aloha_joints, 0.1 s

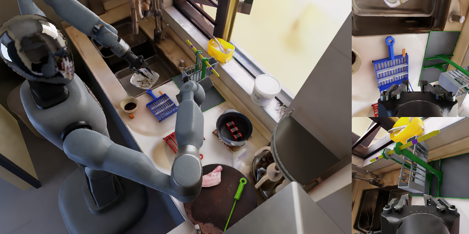R joints 36 37 -69 106 154 -20 29, 550 -19 450, 41 64 -65, 11 -74 -66, 34. L joints 84 41 -35 -128 121 -7 -9, 429 162 398, 45 -43 -78, 88 8 46, 25. Camera 57 -670 1413, 29 45 -84, 84 -54 0
[1.464, 0.709, -0.617, -2.241, 2.105, -0.126, -0.155, 0.24, 0.624, 0.647, -1.204, 1.843, 2.695, -0.354, 0.499, 0.33]

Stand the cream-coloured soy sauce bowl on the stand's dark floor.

[1.351, 0.581, -0.358, -2.272, 2.230, 0.047, -0.259, 0.25, 0.616, 0.632, -1.199, 1.824, 2.700, -0.379, 0.476, 0.32]
